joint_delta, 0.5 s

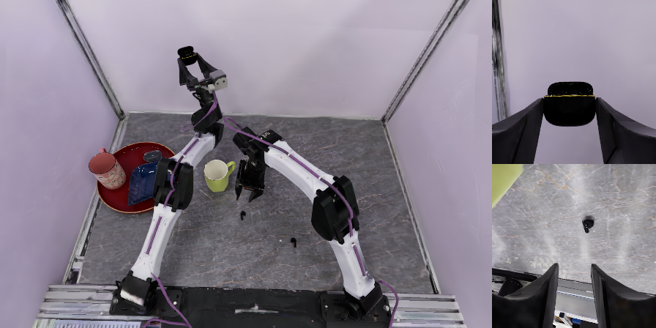R joints 39 132 121 -72 -11 47, 311 28 102, -3 23 -97, -11 -97 -23, 34. L joints -18 157 136 81 -27 49, 638 205 373, 56 30 77, 58 -81 -11, 54. Camera -101 24 939, 54 0 -84, 2 -100 1

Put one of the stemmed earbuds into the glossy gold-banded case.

R506510415569500512501 L502494491503495506477
